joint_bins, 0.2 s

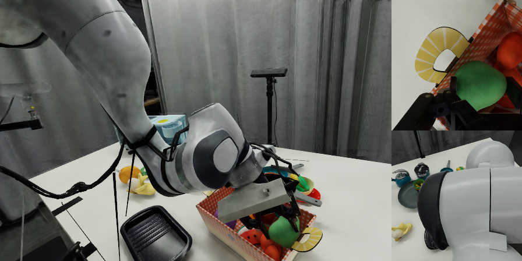R joints -13 30 -20 -125 -36 175 -22, 535 -337 87, 20 -38 -90, -43 80 -43, 64. Camera 175 -469 486, 67 67 -32, 66 -74 -15

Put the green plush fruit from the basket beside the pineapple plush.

126 128 130 128 129 127 126 69
